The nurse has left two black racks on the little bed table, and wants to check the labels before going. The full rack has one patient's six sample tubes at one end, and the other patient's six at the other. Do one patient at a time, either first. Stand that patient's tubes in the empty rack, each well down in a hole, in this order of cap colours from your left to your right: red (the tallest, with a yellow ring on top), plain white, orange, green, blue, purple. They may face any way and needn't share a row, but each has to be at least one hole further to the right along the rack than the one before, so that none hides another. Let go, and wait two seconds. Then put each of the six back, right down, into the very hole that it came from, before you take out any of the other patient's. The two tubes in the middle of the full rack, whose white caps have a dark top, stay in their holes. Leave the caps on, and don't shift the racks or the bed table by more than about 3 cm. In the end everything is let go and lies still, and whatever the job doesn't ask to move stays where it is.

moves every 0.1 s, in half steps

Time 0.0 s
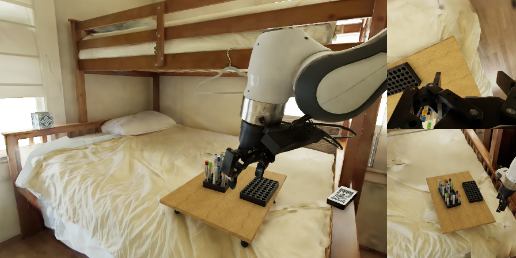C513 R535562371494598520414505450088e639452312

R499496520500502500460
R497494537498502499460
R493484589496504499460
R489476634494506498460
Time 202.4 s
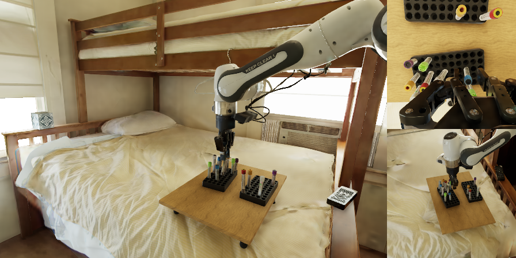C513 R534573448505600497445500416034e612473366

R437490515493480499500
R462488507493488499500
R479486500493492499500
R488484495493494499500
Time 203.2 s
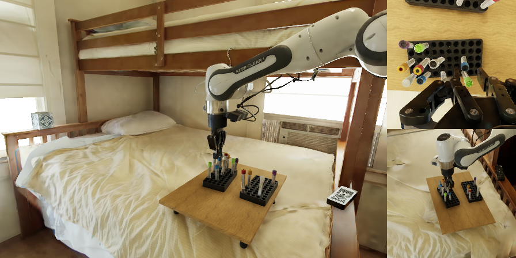C513 R528572450506600495450498413034e608479370

R495492493
R497498497
hold
hold
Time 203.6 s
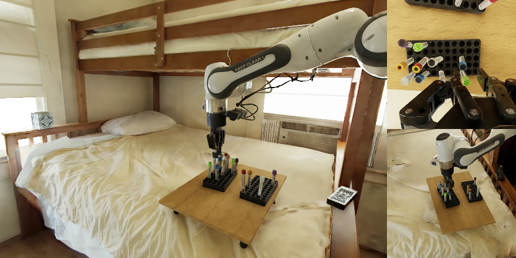C513 R528571449506600494451498413034e607479371

hold
hold
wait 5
R500514500
R500530503497500503500
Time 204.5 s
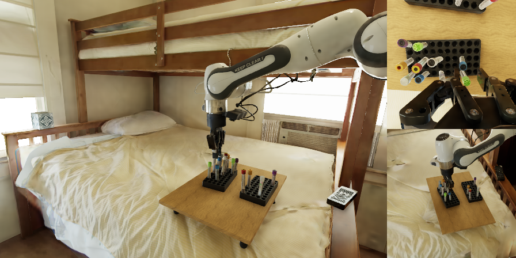C513 R528572449506600494451498413034e607479371

R502554501
R503574500
R504570498
R508560496
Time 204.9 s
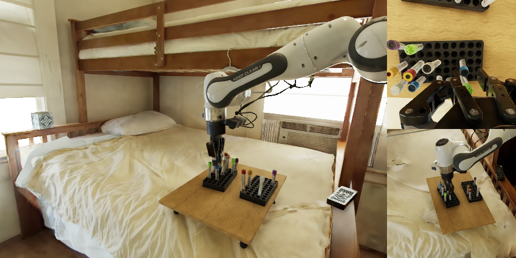C513 R528579449507599492451496413034e606482373

R507536498
R507516501
R506506502
R505504504
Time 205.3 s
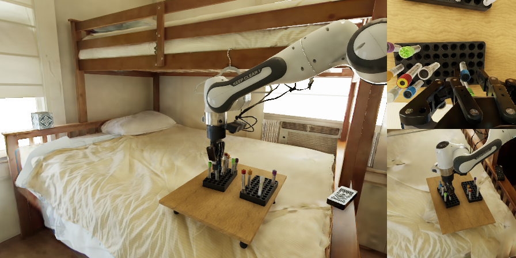C513 R528583448506599491451496413034e606482373

R505504504
R506504502
R507502501
R508500499
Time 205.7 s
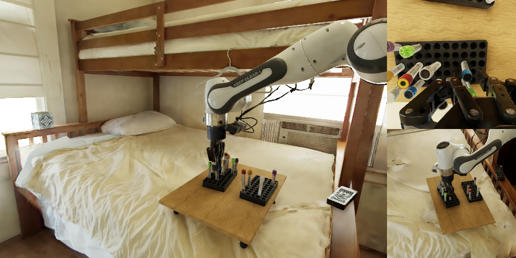C513 R528584449505600492451496413034e607482373

R507496498
R503494497
R503496497
R500498497
